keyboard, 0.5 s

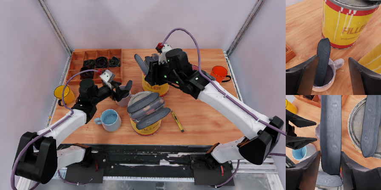R 25 576 432, -60 49 63, 80 30 52, 36. L -112 680 446, 73 18 66, 68 -11 -72, 59. Camera 854, -1 86 51, 100 2 0

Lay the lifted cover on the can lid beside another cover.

R> f7 w12 k1 e2 l5 x36 L> a3 f20 w7 i1 q2 j5 x1
